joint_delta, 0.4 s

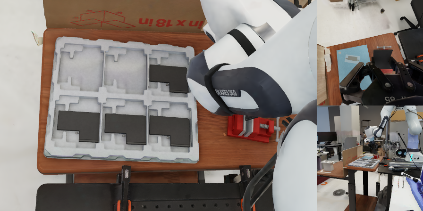R joints 4 16 -13 -131 -43 135 -49, 479 -177 123, -14 -53 -84, -97 25 0, 43. Camera 148 200 851, 38 -19 -91, -9 -98 16

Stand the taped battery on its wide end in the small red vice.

R601539500507384349660460
